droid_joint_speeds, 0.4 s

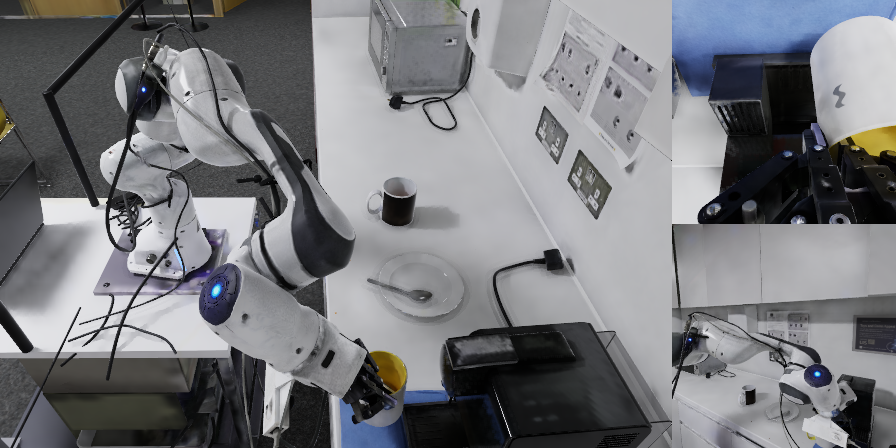R joints -40 30 -23 -88 57 122 -91, 490 -585 145, 61 4 -79, -5 100 1, 9. Camera 409 -950 819, 1 75 -66, 100 -1 0

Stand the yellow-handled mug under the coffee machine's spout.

[-0.02, 0.15, 0.04, 0.19, 0.01, 0.00, 0.07, 1.00]
